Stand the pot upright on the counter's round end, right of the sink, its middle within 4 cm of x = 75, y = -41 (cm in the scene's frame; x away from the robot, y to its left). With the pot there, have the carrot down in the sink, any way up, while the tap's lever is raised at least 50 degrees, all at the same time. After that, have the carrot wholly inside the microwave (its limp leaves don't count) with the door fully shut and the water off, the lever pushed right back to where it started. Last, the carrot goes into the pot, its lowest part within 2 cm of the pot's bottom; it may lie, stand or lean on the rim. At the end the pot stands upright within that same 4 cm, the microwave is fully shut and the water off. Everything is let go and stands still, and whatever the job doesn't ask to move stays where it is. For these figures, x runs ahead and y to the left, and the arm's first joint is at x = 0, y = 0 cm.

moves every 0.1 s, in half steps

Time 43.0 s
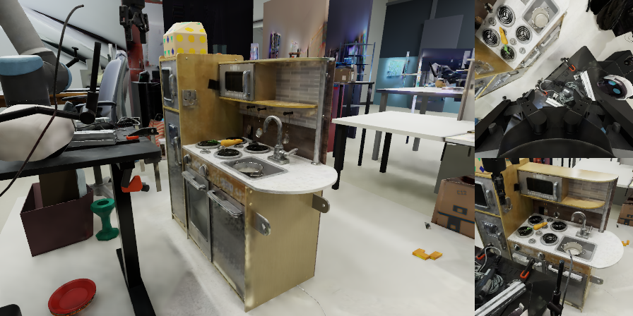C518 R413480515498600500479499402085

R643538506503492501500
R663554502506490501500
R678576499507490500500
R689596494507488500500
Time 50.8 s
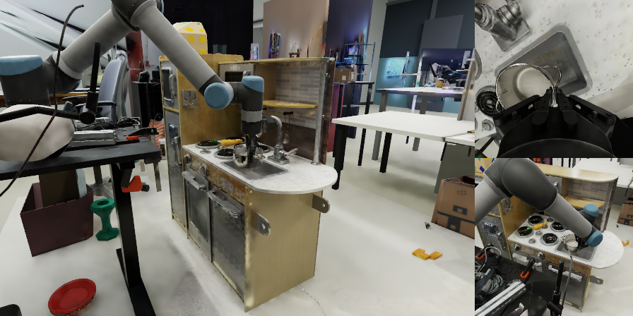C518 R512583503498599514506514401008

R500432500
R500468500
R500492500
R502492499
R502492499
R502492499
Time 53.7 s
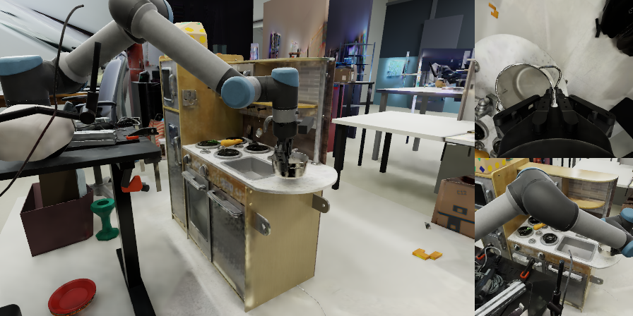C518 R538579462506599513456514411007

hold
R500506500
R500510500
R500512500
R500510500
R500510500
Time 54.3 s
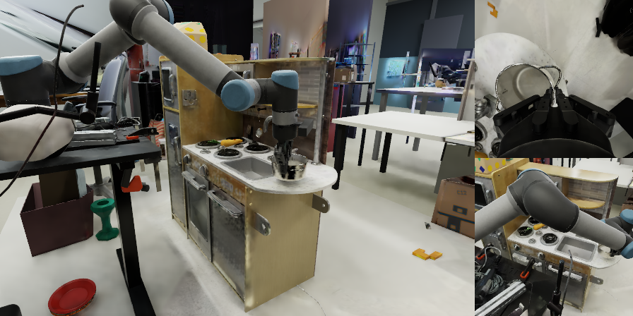C518 R538581462506599513456514411007

R500510500
R500510500
R500508500
R502506499
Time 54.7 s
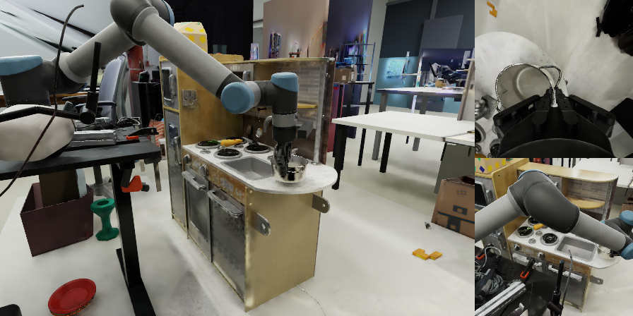C518 R538583462506599513456514411007

R502506499
R502506499
R500506500
R500506500
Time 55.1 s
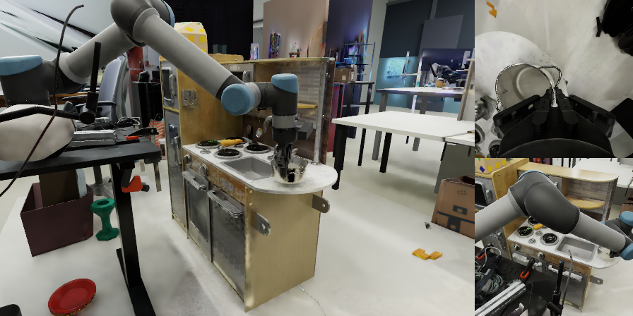C518 R538584462506599513456514411007

R500506500
R500506500
R500506500
R500506500
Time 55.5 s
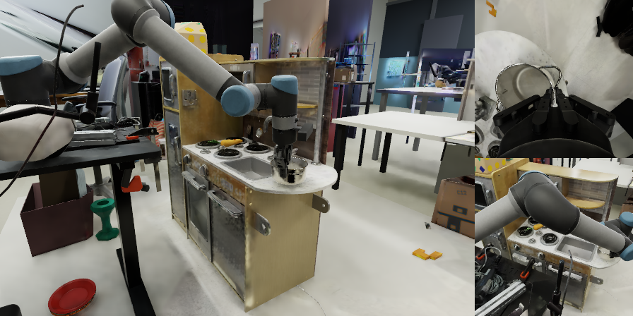C518 R538585462506599513456514411007

R502506499
R502506499
R502504499
hold
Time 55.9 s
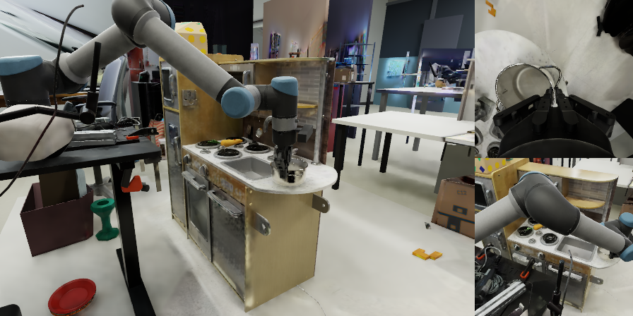C518 R538586462506599513456514411007

hold
hold
R500500500500500500525
R500500500500500500525
R500500500500500500525
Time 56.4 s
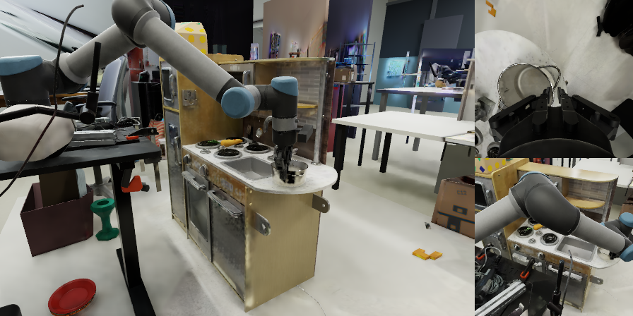C518 R538586462506599513456514411024

R500500500500500500514
hold
hold
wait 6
R495454503
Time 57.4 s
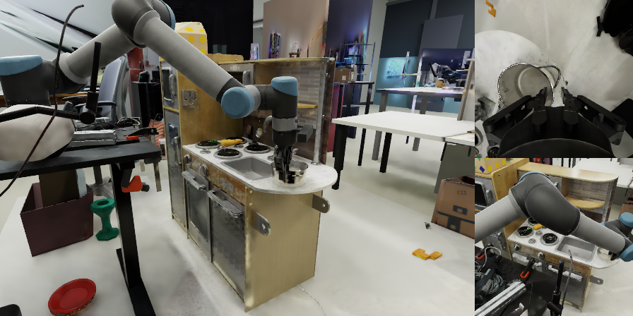C518 R538585462506599513456514411032

R489410505
R456390520500500500508
R427406534499500498508
R404418547499500498514
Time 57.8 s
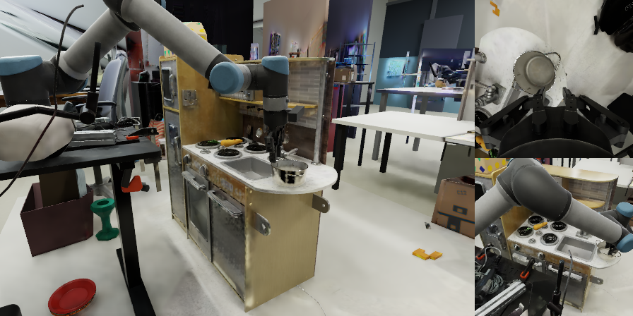C518 R529570466506599513456514411040

R408416547499500498507
R406416546500500500513
R406416546500500500507
R404416547499500498513
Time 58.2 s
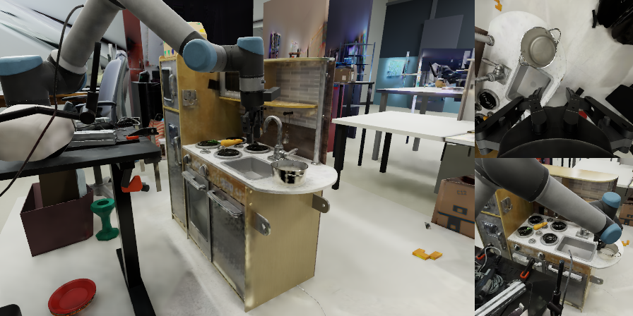C518 R513558473505599513456514411053

R407416548499500498507
R404418547499500498514
R406420546500500500507
R439446531499500498506
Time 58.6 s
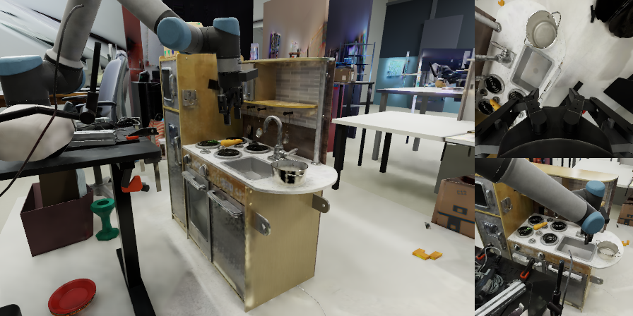C518 R495543482506599513456514411066

R474472515
R499494503
R499494503
R499494503
R499494503
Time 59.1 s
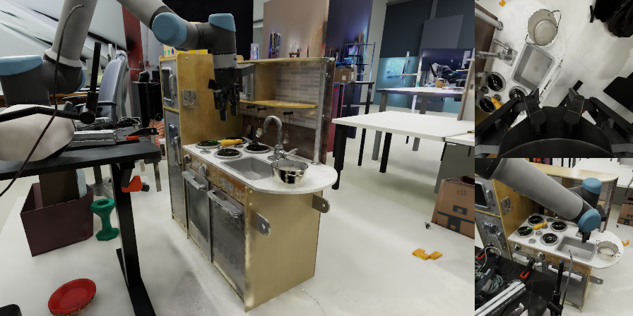C518 R493541483506599512456514411066

R499496503
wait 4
R503504508
R512514526498494497500
R528530553493488490500
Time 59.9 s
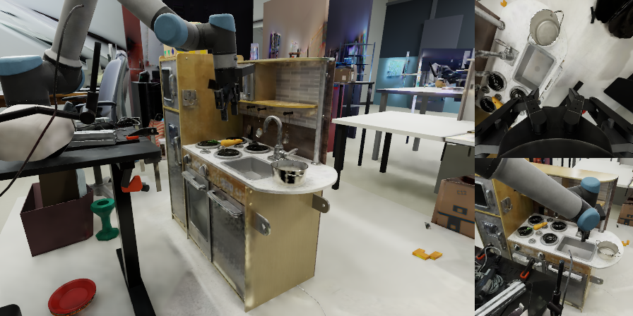C518 R494542486508599511458513410066

R540546586490480485500
R548560615487476480500
R548570644484470477500
R543578669482468473500
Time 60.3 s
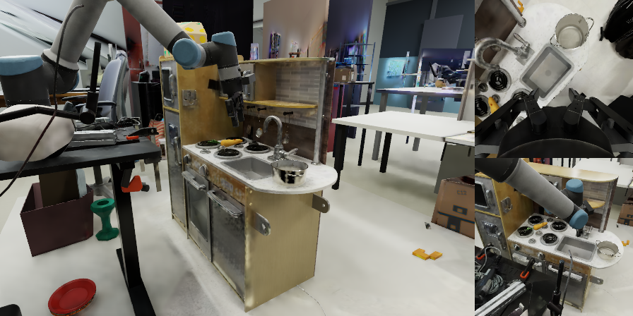C518 R503551508520598505474510404066

R531580691486466471500
R516582704486466468500
R495580712489466466500
R475578714491466465500
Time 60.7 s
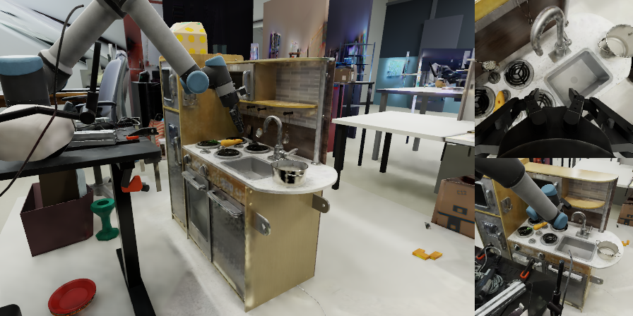C518 R505565545539592503497505400066

R456574707494468466500
R441568696495470467500
R429560675497474471500
R425552651501478476500
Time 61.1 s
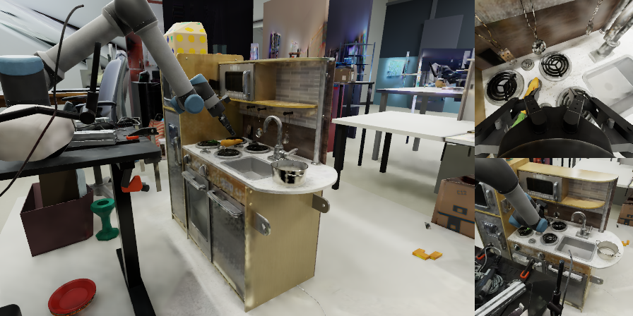C518 R494575580556582510516501401066

R430544621501482480500
R443534588502486484500
R462524552501492490500
R483516521
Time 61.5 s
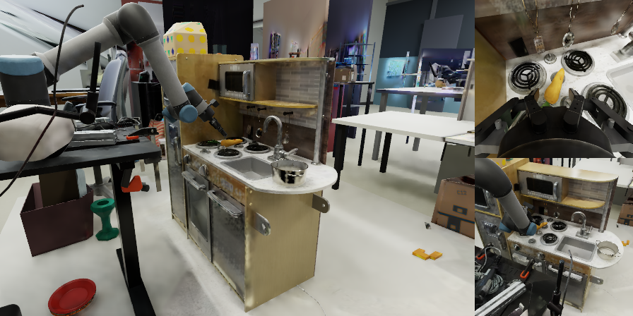C518 R485580595563576515524500403066

R496510505
R500508500
R499508498
R499508498
R499508498
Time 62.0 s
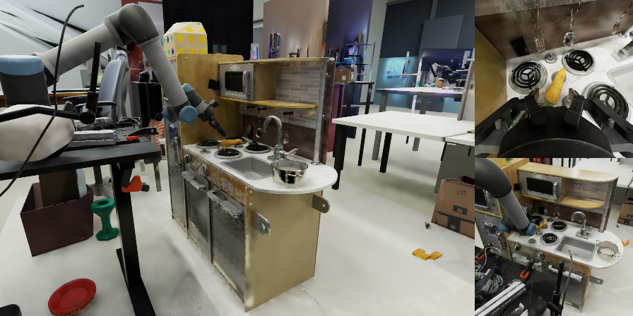C518 R484580595563576515524500403066

R500506500
R500504500
hold
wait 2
R504508499
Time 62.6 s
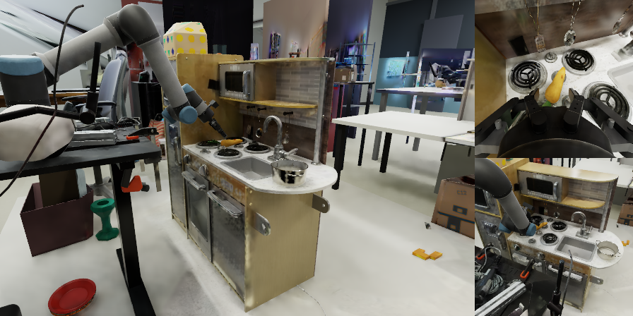C518 R484581595563576515524500403066

R508516502
R511520502
R511518502
R511516502
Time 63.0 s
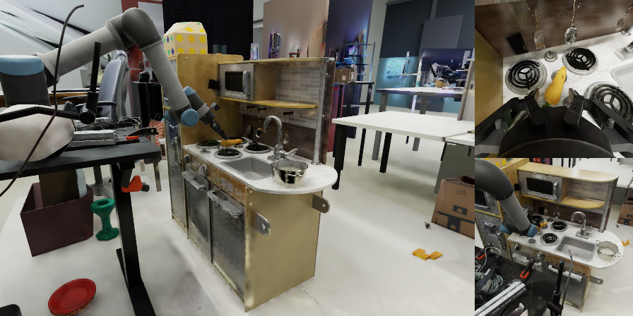C518 R486584596563577515524500403066

R509514503
R508510502
R507510500
R506510498
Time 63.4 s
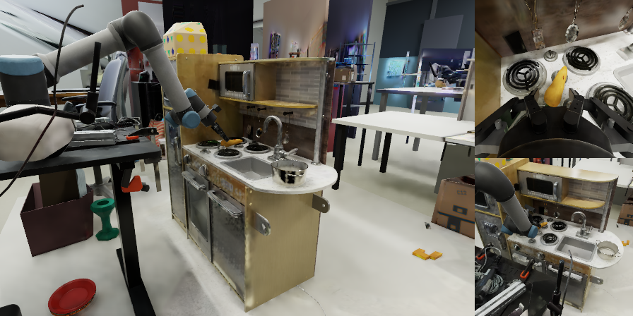C518 R487586596563576515524500403066

R504510499
R506508501
R506508501
R506508501
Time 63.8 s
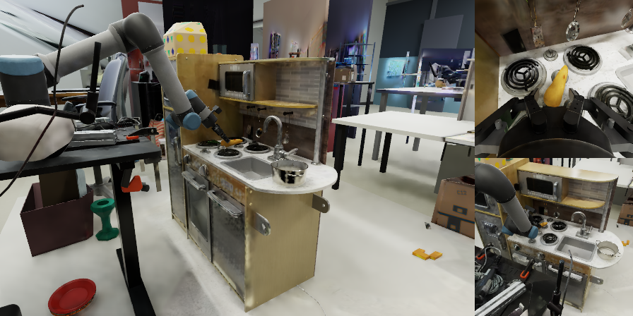C518 R488588596563577515524500403066

R504508499
R504506499
R504506499
R504504499
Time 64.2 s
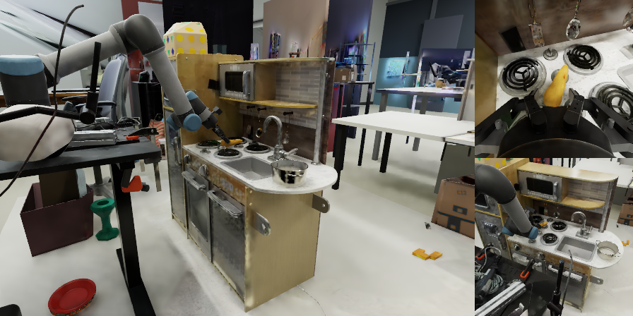C518 R488589596563577515524500403066

R504504499
R504504499
R504504499
R504504499
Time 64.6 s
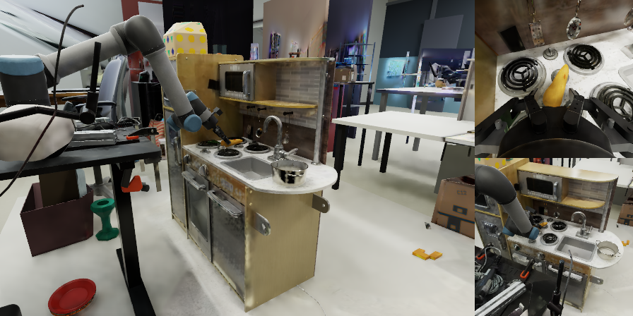C518 R489590596563577515524500403066

R503504501
R503506501
R504504499
R504504499
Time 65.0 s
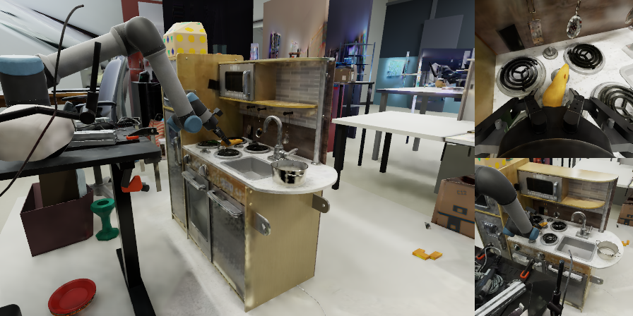C518 R489591596563577515524500403066

hold
hold
hold
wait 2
R500500500500500500460
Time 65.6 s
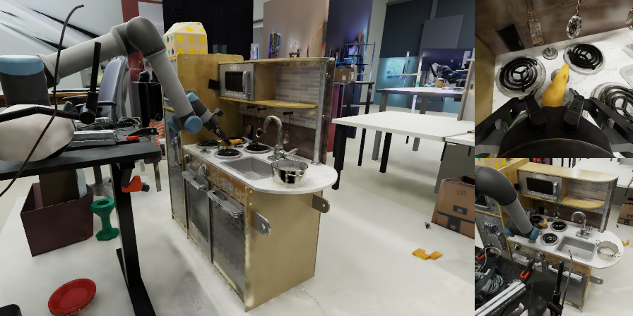C518 R490591596563577515524500403066

R500500500500500500460
R500500500500500500460
R500500500500500500460
R500500500500500500464
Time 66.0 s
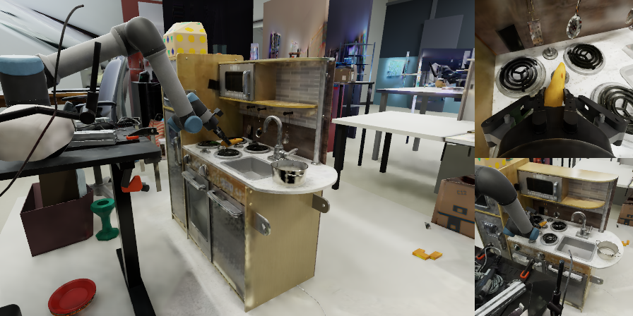C518 R490591596563576515524500403035

R500500500500500500465
R500500500500500500466
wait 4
R488460489
R476420478
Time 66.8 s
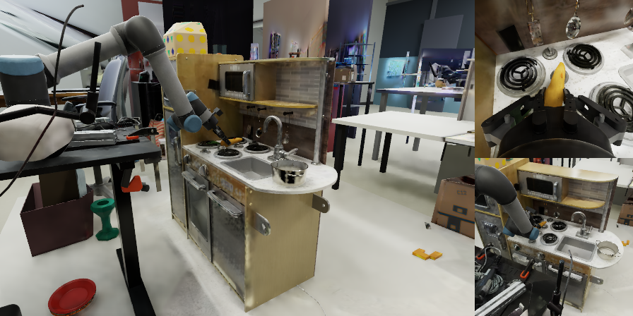C518 R488588595562577515524500403035

R455404451
R445416431
R435426416
R435424416
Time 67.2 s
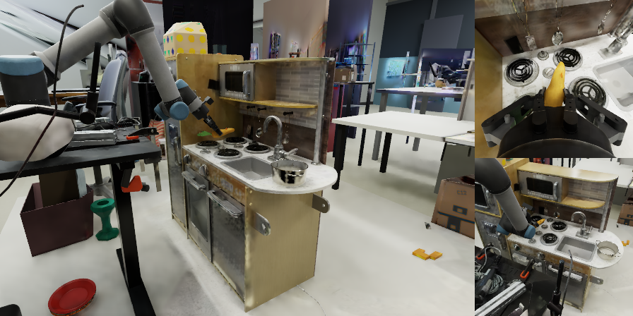C518 R478574583562577515524500403034

R436424418
R435426416
R433426417
R433426417
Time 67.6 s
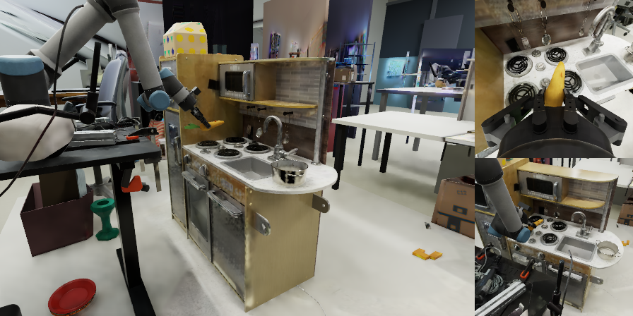C518 R465562567562577515524500403034

R434424419
R435426416
R460450447
R483476478
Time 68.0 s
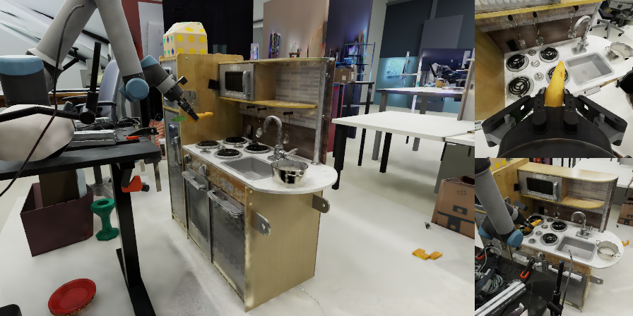C518 R455552555562577515524500403034

R501492502
R500494500
R501494502
R501494502
R500496500
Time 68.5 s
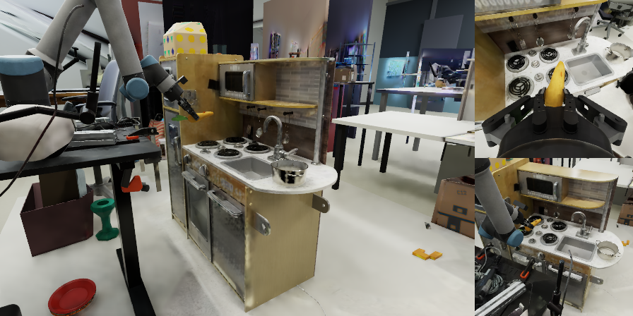C518 R455551555562577515524500403034

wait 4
R503502501
R506506501497496502490
R514512500493492504490
R522522500490486507490
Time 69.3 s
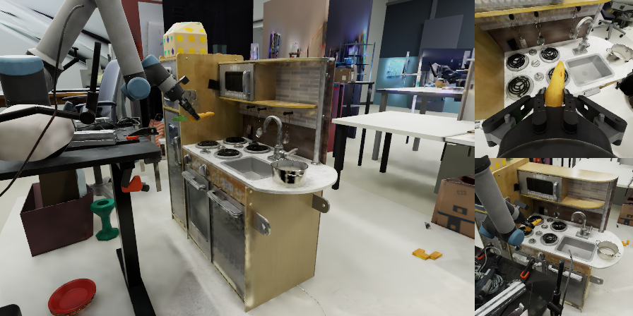C518 R457552555561578515527498404034

R532528501488484508490
R537536502485480510490
R543542500483476511490
R547548498483472514490
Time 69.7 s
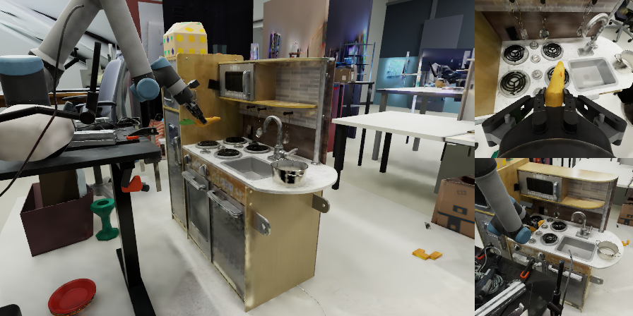C518 R464558555554583516540491409034

R552552494483468514490
R555554492482464517490
R557554491482462517490
R557556488483460518490
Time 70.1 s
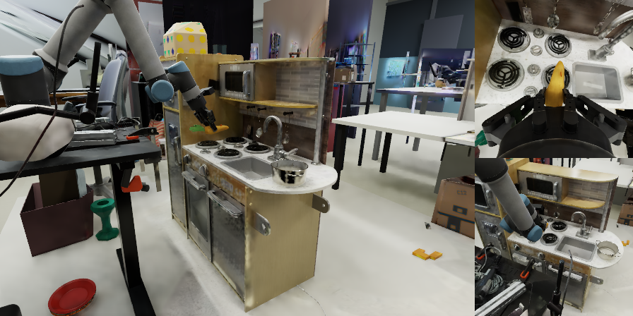C518 R474566554542589517560486421033

R559556484485458517490
R559556480488454518490
R558554478491452518490
R557552477493450519490
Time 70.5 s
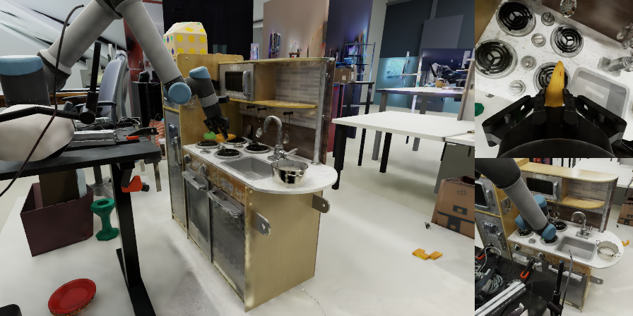C518 R485575551527594520582489443033

R556548472496450519490
R554544469499450517490
R553540467504452517490
R550536467507452514490
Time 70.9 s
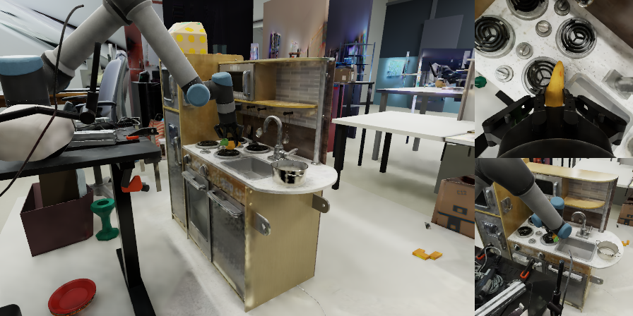C518 R495581546510596526596498472033

R548532463511452512490
R544528461512452511490
R541524461516456509490
R538520460517458508490
